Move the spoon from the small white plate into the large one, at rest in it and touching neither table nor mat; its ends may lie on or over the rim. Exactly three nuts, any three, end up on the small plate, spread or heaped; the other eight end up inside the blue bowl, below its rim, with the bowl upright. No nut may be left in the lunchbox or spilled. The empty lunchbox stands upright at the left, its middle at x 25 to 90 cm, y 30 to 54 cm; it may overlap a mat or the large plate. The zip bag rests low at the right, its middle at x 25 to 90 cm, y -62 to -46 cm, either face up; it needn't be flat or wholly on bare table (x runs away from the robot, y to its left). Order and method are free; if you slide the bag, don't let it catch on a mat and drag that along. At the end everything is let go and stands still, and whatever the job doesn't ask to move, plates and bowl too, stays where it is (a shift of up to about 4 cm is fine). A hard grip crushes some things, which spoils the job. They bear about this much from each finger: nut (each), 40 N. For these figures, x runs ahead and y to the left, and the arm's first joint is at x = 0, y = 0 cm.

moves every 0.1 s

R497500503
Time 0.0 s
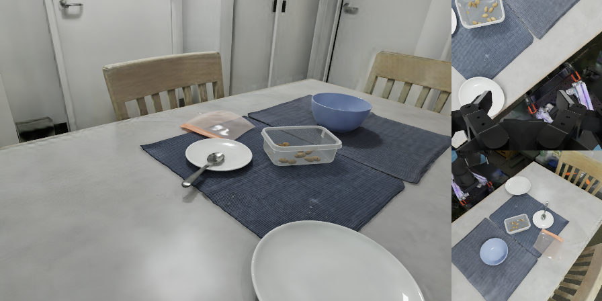C528 R581496350501600501600499500085

R489502511500502500500
R475506523500505500500
R458512537500507500500
R438520549500510500500
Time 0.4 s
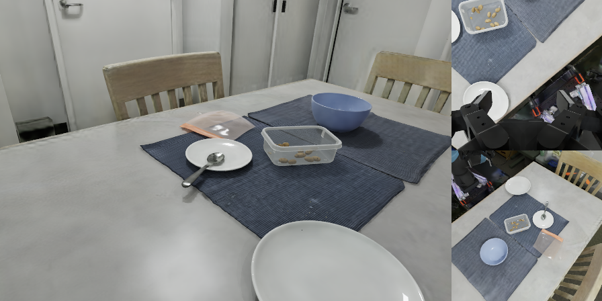C528 R577497353501600501600499498085

R417532557500513501500
R397546560500515501500
R415540546500512501500
R402552542500513500500
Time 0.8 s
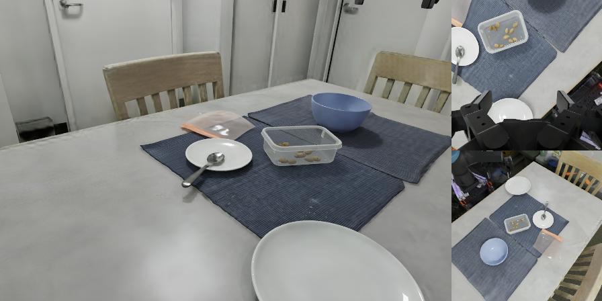C528 R555505368501600501599500486085

R390566536499514500500
R411556526499511500500
R398571520499512500500
R391583510499513500500
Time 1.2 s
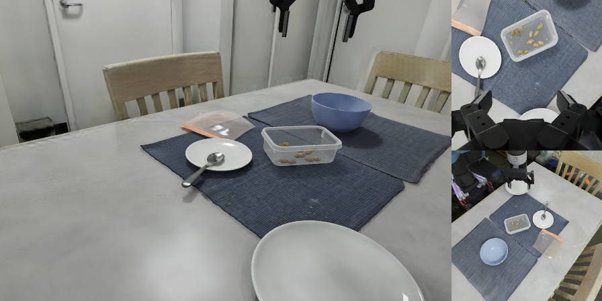C528 R535517375501600501597500477085

R412569505500511500500
R406580497500511500500
R408585489500511500500
R410588483500511500500
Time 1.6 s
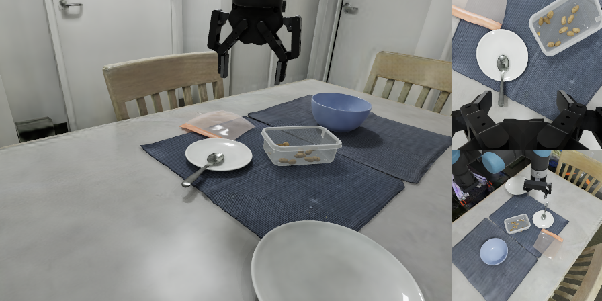C528 R508538376500600501594500467085

R420583480499510500500
R439567481499508500500
R460546486499505500500
R477528490499503500500
